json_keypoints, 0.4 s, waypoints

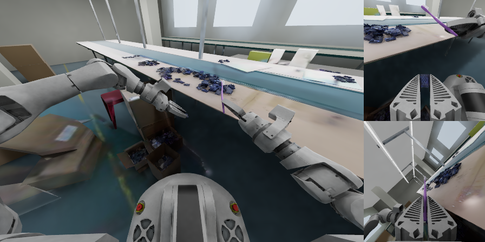R 442 -166 69, 91 42 6, 31 -58 -75, 10. L 506 17 -42, 8 -77 -63, -99 -15 6, 30. Base. Camera 43 23 315, 75 1 -66, 0 -100 -1
{"right": {"points": [333.2, -216.1, 62.0, 437.4, -157.4, 79.9, 446.7, -174.7, 57.6]}, "left": {"points": [497.1, 109.8, 33.1, 481.5, 13.4, -40.9, 531.0, 20.8, -44.0]}, "base": [0.0, 0.0, 0.000]}

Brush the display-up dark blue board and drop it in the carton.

{"right": {"points": [330.5, -190.7, 55.3, 437.2, -138.7, 75.4, 443.0, -148.1, 58.7]}, "left": {"points": [490.9, 148.0, -10.2, 477.7, 51.0, -83.0, 519.8, 59.8, -89.3]}}
